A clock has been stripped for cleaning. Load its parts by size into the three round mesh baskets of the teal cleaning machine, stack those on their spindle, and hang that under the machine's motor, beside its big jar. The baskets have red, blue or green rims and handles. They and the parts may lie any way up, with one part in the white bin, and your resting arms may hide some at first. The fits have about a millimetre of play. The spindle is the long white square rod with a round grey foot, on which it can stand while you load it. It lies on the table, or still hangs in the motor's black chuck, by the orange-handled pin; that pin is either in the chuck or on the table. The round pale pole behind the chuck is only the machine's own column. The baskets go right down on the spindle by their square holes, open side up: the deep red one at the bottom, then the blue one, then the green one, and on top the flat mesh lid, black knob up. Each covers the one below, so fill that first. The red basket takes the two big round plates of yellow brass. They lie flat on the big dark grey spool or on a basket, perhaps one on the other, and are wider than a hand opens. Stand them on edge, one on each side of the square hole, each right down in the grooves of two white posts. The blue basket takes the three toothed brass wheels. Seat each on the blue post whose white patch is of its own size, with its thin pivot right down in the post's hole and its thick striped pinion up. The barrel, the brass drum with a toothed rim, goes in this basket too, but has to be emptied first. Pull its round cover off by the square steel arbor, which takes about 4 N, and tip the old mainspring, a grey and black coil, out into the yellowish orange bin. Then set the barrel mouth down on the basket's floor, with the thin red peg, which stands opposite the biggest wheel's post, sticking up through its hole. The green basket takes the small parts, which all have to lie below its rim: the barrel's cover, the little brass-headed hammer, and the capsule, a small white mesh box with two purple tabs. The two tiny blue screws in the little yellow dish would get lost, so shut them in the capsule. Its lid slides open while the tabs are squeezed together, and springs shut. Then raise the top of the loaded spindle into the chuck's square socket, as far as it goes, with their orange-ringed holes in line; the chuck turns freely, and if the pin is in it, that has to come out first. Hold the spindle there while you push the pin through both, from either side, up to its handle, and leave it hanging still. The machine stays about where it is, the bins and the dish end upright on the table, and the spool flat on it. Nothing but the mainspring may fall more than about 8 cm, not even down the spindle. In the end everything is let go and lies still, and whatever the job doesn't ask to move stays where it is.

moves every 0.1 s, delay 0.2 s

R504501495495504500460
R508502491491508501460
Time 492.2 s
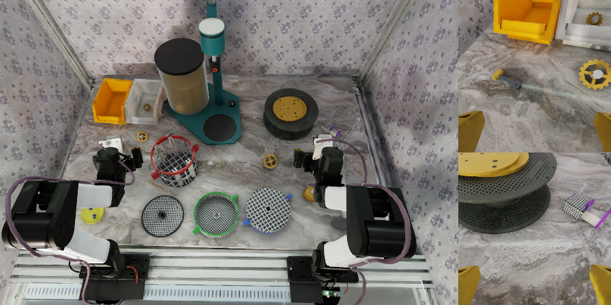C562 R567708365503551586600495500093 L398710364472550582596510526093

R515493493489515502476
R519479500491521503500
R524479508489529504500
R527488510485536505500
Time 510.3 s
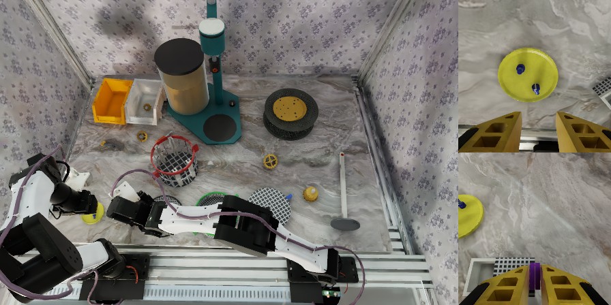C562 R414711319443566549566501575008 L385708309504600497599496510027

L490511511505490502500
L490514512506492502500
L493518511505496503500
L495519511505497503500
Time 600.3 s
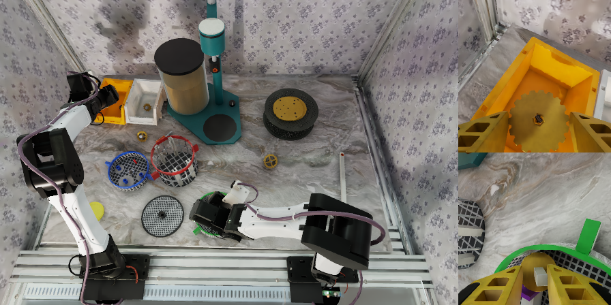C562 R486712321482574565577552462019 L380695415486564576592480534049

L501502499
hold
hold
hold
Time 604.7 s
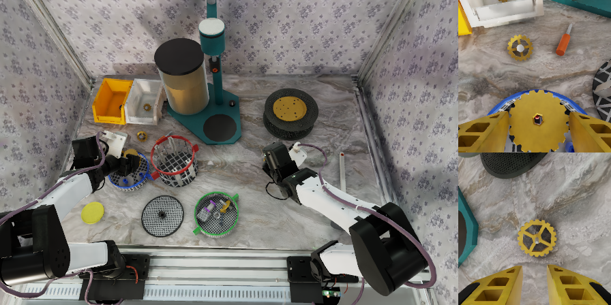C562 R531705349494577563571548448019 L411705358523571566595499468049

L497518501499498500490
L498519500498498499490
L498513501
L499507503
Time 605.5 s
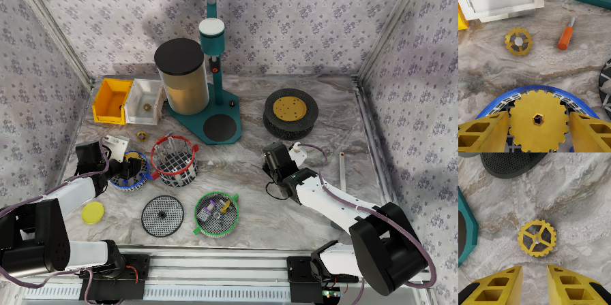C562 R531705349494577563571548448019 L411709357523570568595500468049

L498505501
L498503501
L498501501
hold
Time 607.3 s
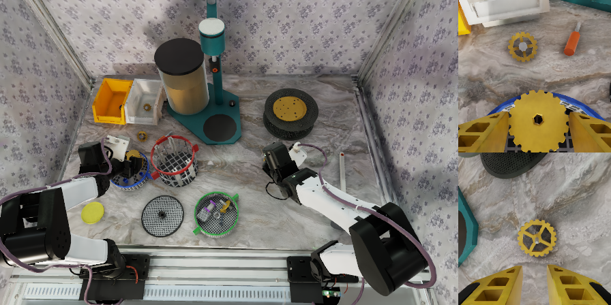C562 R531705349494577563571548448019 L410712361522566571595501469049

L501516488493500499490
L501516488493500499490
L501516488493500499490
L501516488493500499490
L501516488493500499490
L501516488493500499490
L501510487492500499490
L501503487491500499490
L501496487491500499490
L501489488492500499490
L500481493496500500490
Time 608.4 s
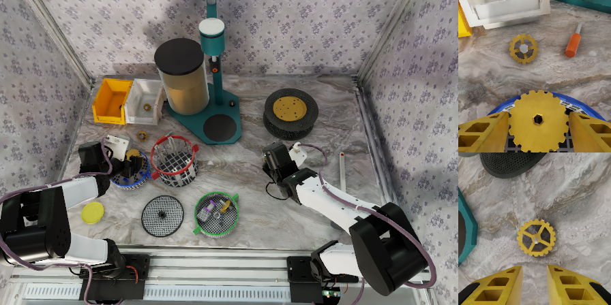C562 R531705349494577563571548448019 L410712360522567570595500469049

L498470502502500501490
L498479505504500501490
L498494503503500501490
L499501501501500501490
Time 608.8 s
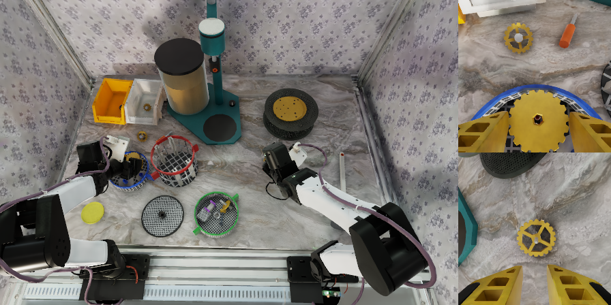C562 R531705349494577563571548448019 L411710358523570567595498469049

L499504500500500501490
L499503500
hold
L498497502
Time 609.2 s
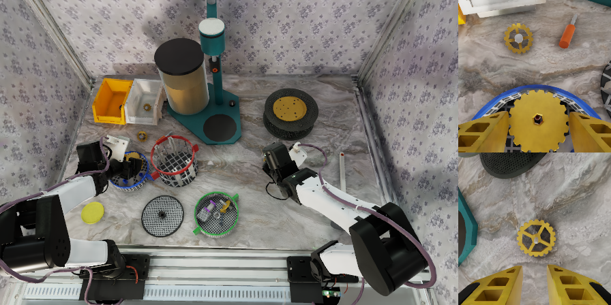C562 R531705349494577563571548448019 L411712357523572566595497470049

L498496503
L498496503
L499496502
L499497502
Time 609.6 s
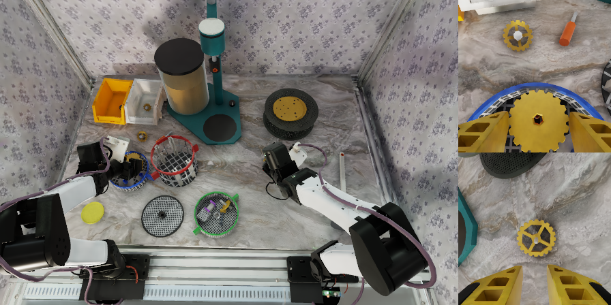C562 R531705349494577563571548448019 L411712357523571566595498470049

L499498501
L500498501
hold
hold
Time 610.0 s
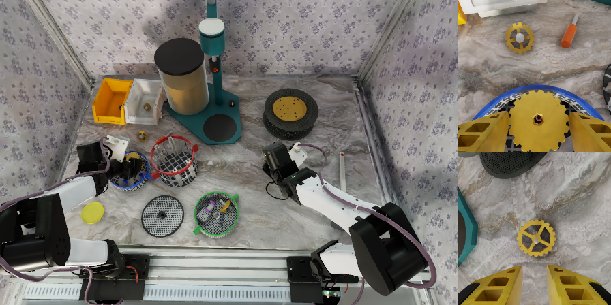C562 R531705349494577563571548448019 L410711358522571567595498470049

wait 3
L500500501501502500490
L501502500
L501504499
L501505499
L501504499
L501503500
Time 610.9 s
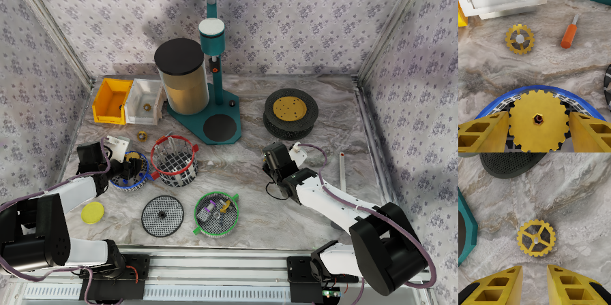C562 R531705349494577563571548448019 L410712358522570568595500469049

L501503500
L501504499
L501504499
L501504499
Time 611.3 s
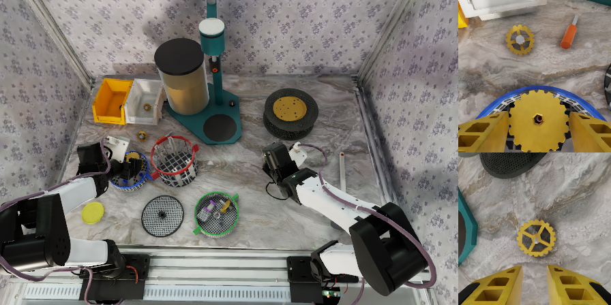C562 R531705349494577563571548448019 L410711358522570568595500469049

L501503499
L502501499
hold
hold
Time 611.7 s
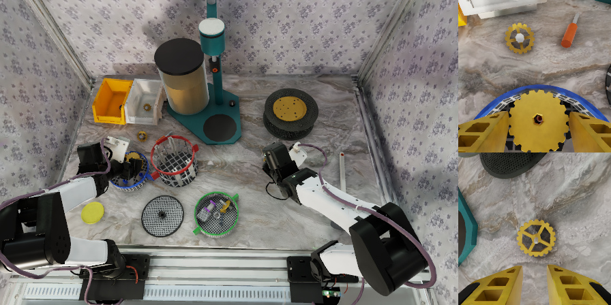C562 R531705349494577563571548448019 L410712358522570568595500469049

hold
L501500500
L501500501500500498490
L500503500
L500505500
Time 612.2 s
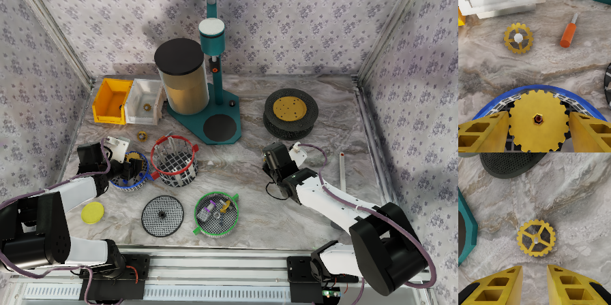C562 R531705349494577563571548448019 L411712358523570568595499468049

L500504500
L500504500
hold
hold
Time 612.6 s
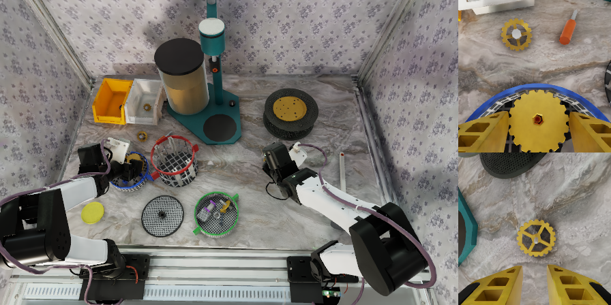C562 R531705349494577563571548448019 L411714358524570567595498468049

hold
hold
hold
L500500501
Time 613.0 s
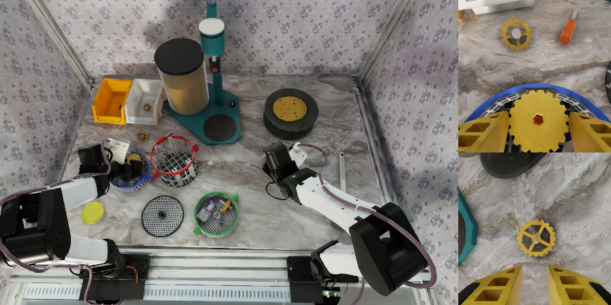C562 R531705349494577563571548448019 L411714358524570568595498468049

L499500502
L499502501
L500504501
L500505500
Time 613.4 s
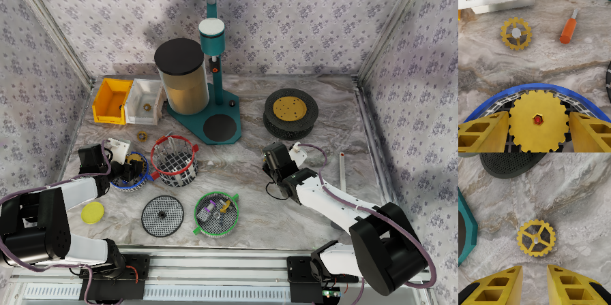C562 R531705349494577563571548448019 L411714358524570567595498468049

L500505499499500500490
L500503500
L500503499
L500503499
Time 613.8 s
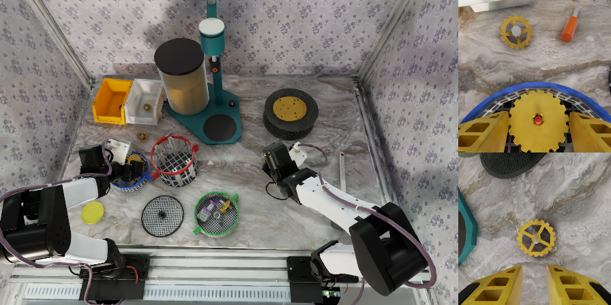C562 R531705349494577563571548448019 L411715358524569568595498468049

L500503498
L500503499
L500503499
L500503499
L500503498
L500503498498500500514
L500503498498500500507
L500502498498500499506
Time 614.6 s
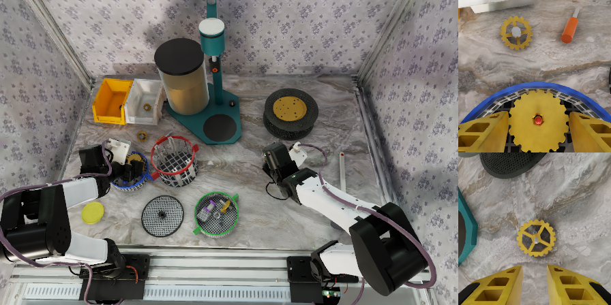C562 R531705349494577563571548448019 L411715358524569568595498468050

L500498500
L499495502
L499494503
L499494503
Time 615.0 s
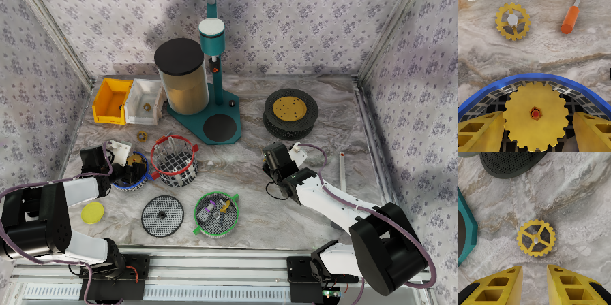C562 R531705349494577563571548448019 L411718357525571565595496468057

L500494503
L501494503
L501494503
L500494503
L500494503
L500495503
L500496502
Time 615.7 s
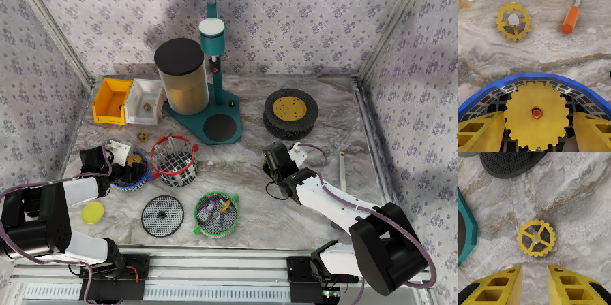C562 R531705349494577563571548448019 L411717357525571566595496468057

L500498501
hold
hold
hold
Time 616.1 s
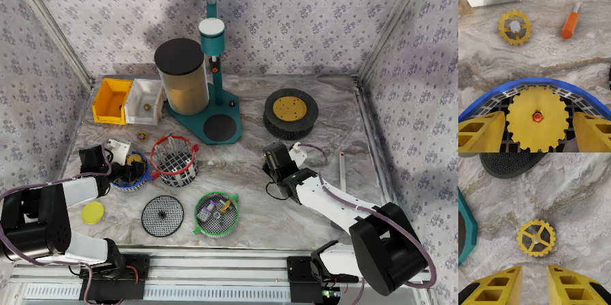C562 R531705349494577563571548448019 L411716357525570567595497468057

L501500491497501501500
L502500482494502501500
L497495477493498500500
L492493474492494500500
L488488485489486499500
L487484497486478498500
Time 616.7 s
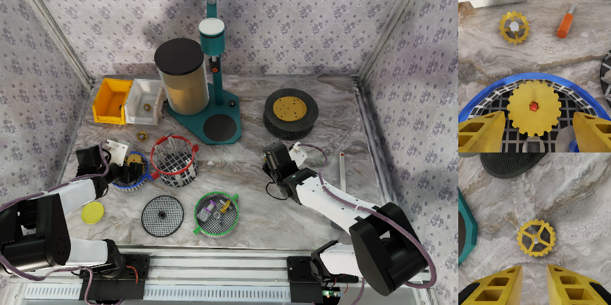C562 R531705349494577563571548448019 L410712354524571566595496469056

L491488516481472496500
L497495526477469494500
L503502535476471492500
L504510538476472491500
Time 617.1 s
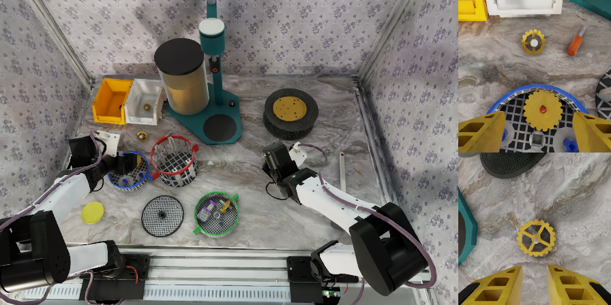C562 R531705349494577563571548448019 L409700361516575564599490487056

L502517531480476493500
L501523524484481495500
L498531512487486498500
L497533507490490500500
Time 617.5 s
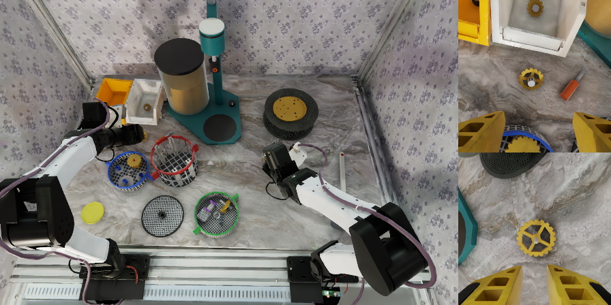C562 R531705349494577563571548448019 L412698376513582556597479509056

L497528501493494502500
L497521500495496503500
L498516501496497503500
L498515501496497504500
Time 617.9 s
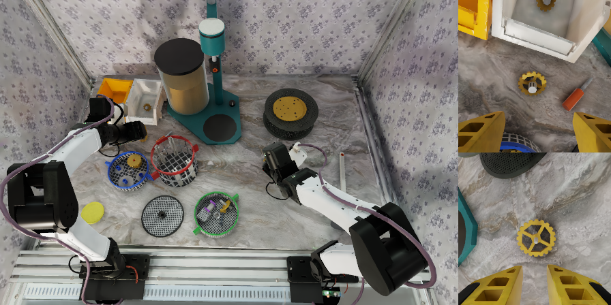C562 R531705349494577563571548448019 L412702378512585552596476516056

L498515501496498504500
L498516500496498504500
L497514499497498503500
L497508500498498502500
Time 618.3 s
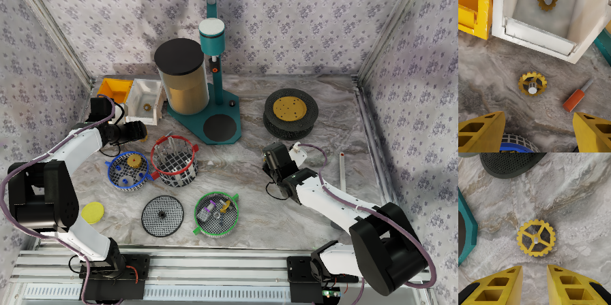C562 R531705349494577563571548448019 L412704378511586550596478517056

L498503500
L499502500
hold
hold
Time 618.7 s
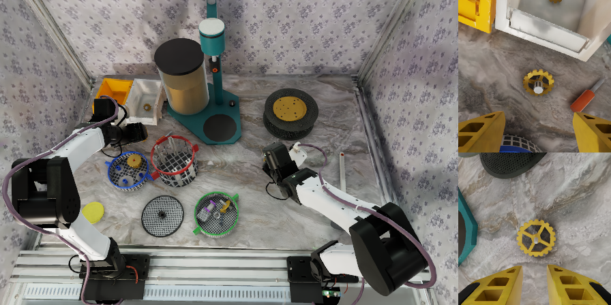C562 R531705349494577563571548448019 L411706378508587549596480519056

hold
L503506499497503498490
L504511498494505496490
L505513508496505496494
L505511516500505497500
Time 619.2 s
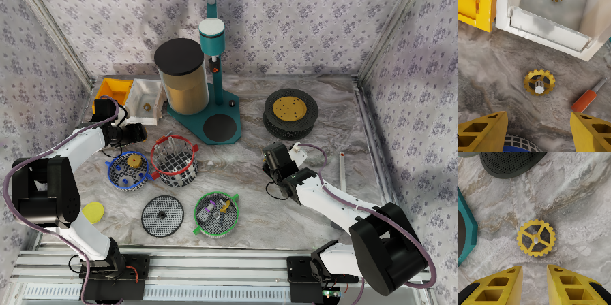C562 R531705349494577563571548448019 L411708378508588547596480520047

L506512516500504497500
L506513515501502498500
L505512513
L504511511502501499500
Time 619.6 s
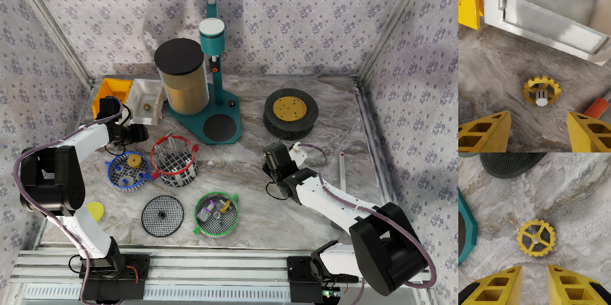C562 R531705349494577563571548448019 L411714381509589544596481520046

L503506510
L502504508502500500500
L501500506
L502497506
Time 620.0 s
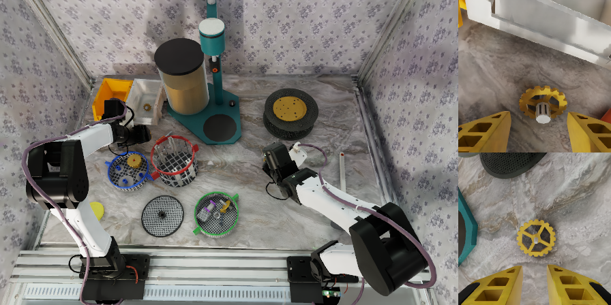C562 R531705349494577563571548448019 L412718382509590543596481519046

L501497505
L501497504
L501497504
L501497504
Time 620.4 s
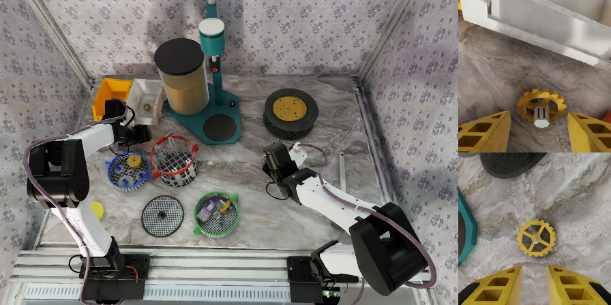C562 R531705349494577563571548448019 L412718383509589544596480519046

L500497504
L500498503
hold
hold
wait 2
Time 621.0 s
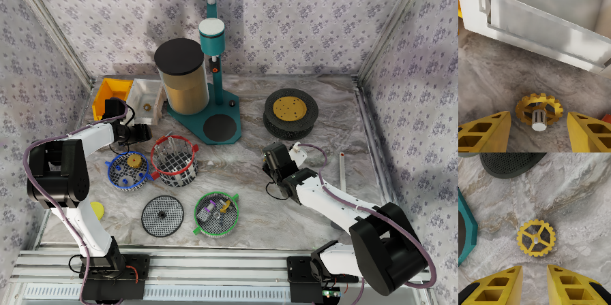C562 R531705349494577563571548448019 L412717384509589545596480519046

L500500500499501500460
L500500500499501500460
L500500499499501500476
L500501497499500500490
L500501497499500500490
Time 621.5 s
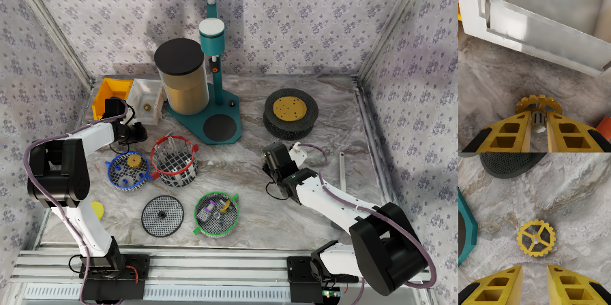C562 R531705349494577563571548448019 L412717385509588546596480519011

L500501497499500500490
L500501497
L500501497
L500501497
L500501497
L500501497
L500501497
L500501497
L500501497
L500501497
L500501497
L500501498
L500501498
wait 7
L499496488495499500490
L498491478491497499490
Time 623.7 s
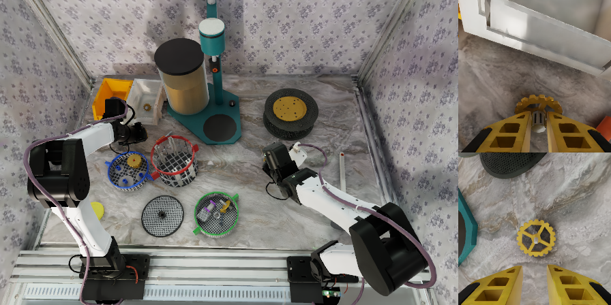C562 R531705349494577563571548448019 L412717384509589546596480519011

L499483467486490498490
L499475461483484496490
L501464457482474495490
L505454456481467494490
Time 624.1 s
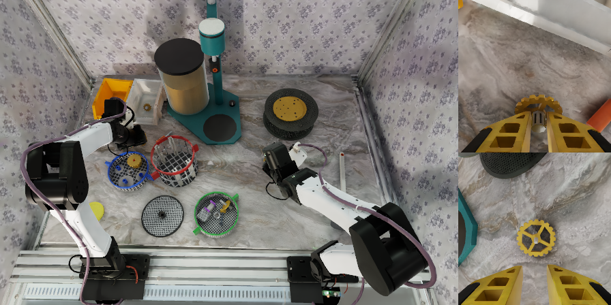C562 R531705349494577563571548448019 L412716376509594534595481527011

L508450455481459493490
L509452452480454492490
L512468446476453490490
L515480442474453487490
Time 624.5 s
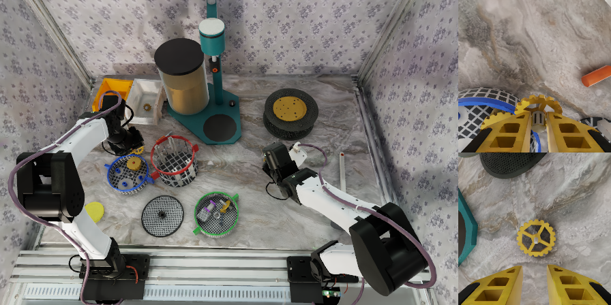C562 R531705349494577563571548448019 L415705363508598519579483559011

L510493449477457489490
L506499457481461492490
L503510470486471495490
L503518483490479497490
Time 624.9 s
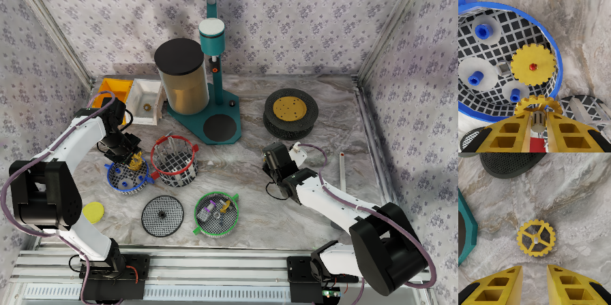C562 R531705349494577563571548448019 L417704349511599500548494588011

L502513495495486497490
L502508504499491498490
L501504508500494498490
L501503507500496498490
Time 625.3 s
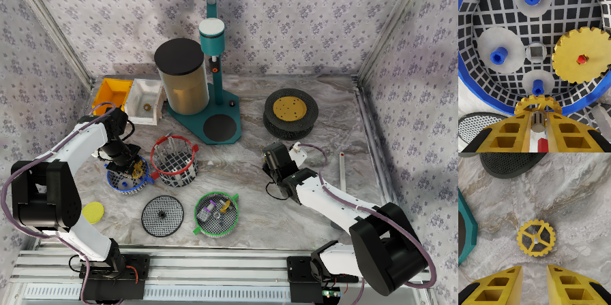C562 R531705349494577563571548448019 L417708344512599494534501594011

L501503505499497498490
L501503504499497498490
L501503504499497498490
L501503504499497498490
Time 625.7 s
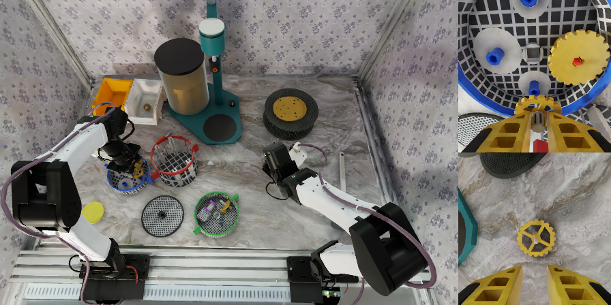C562 R531705349494577563571548448019 L417708345512599495533500594011

L501502504499498498490
L500500504
L500498505
L500496505
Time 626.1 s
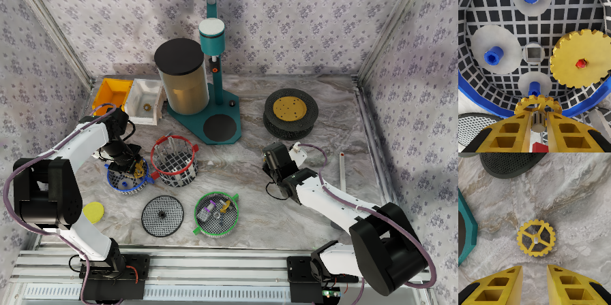C562 R531705349494577563571548448019 L417710344513599493532502595011

L500496505
L500497503
hold
hold
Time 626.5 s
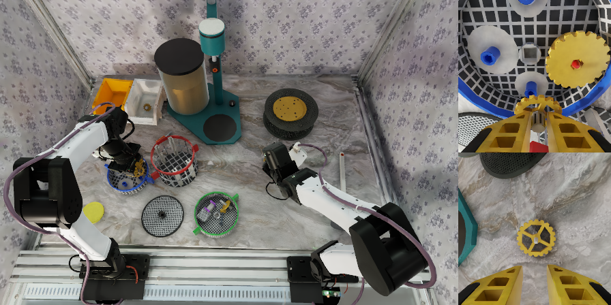C562 R531705349494577563571548448019 L418709346514599495531501595011

hold
L500498499501501499490
L501497499502502499490
L501500495501501498490
L501504491500501498490
L501505490
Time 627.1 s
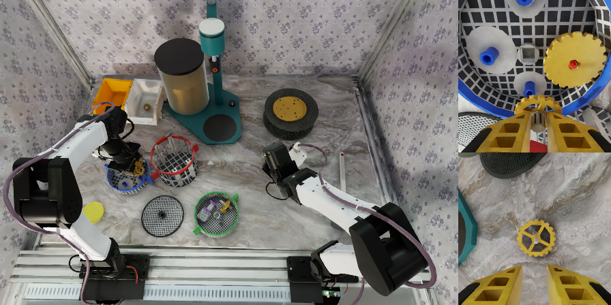C562 R531705349494577563571548448019 L418709346515599495531500595011

L501506488499501498490
L501503491
L501501493
L501501494
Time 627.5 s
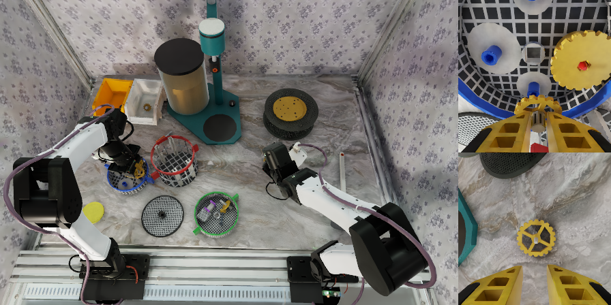C562 R531705349494577563571548448019 L418710344516598493530501595011

L501501494
L501501493
L501501493
L500499495
L500496499
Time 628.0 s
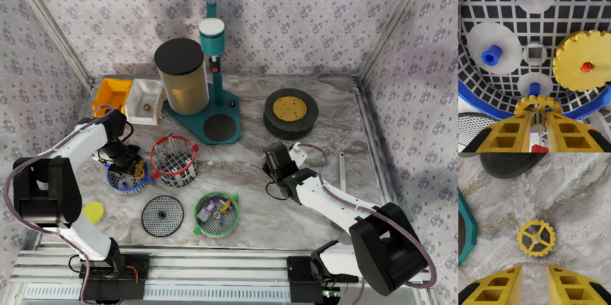C562 R531705349494577563571548448019 L418711343517598492530502595011

L500495501
L500497500
hold
hold
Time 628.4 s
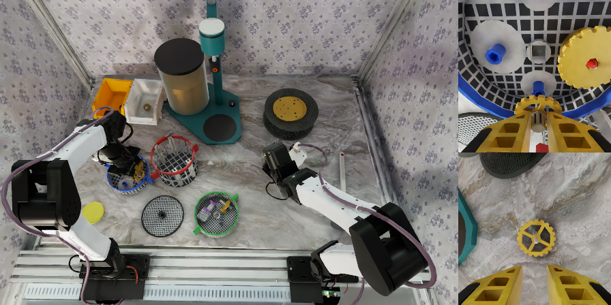C562 R531705349494577563571548448019 L418710343517598494531500595011

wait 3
L500505501
L500509501498500500490
L500511501
L500512501
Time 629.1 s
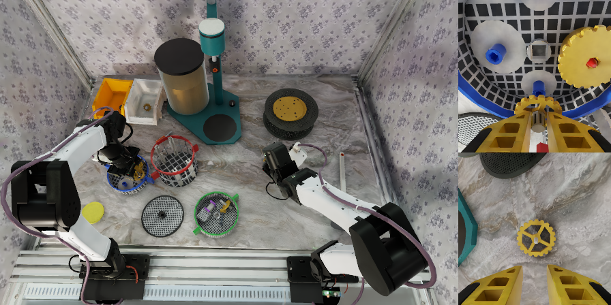C562 R531705349494577563571548448019 L418710343517598494531500595011

L500514501499500500490
L500515500
L500515499
L501514500
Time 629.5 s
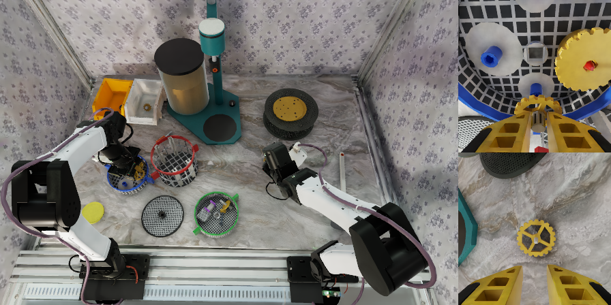C562 R531705349494577563571548448019 L418712343517598496531499595011

L501513499
L501512499
L500511499
L501510499
